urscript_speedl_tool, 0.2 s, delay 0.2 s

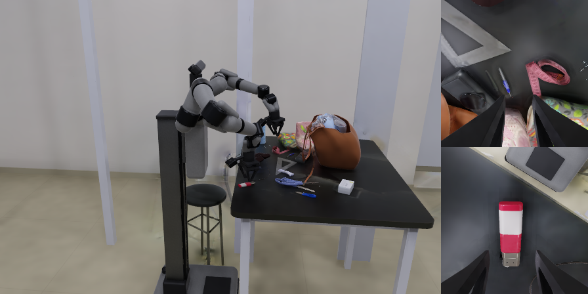R 128 757 1658, 0 100 0, -41 0 91, 44. L 302 657 2018, 15 99 8, -50 0 87, 26. Base. Camera 796, 0 34 94, 100 0 0

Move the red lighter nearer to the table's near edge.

speedl(in_tool([0.001, 0.001, 0.025, 0.00, 0.01, 0.01]), a=5) # right
rq_move(129) # right
speedl(in_tool([0.000, 0.000, 0.000, 0.00, 0.00, 0.00]), a=5) # left
rq_move(182) # left
set_base([0.000, 0.000, 0.00])
